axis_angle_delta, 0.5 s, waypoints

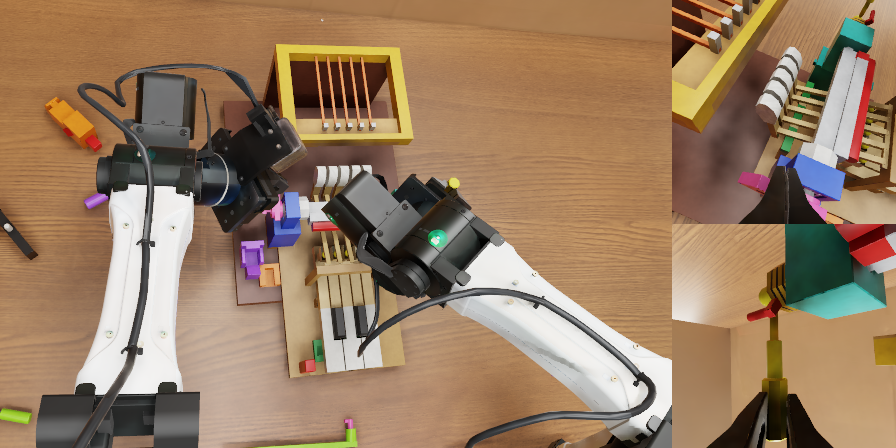R 370 -102 205, 62 -57 -55, 68 74 0, 13. L 387 105 175, 20 -76 -62, -91 -38 18, 0. Camera 140 206 860, 27 -23 -93, -6 -97 23

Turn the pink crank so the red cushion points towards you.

right position: -0.1 0.0 -1.2; rotation: -0.79 0.61 0.00 0.4; gripper: 0.0
left position: 0.0 0.0 0.0
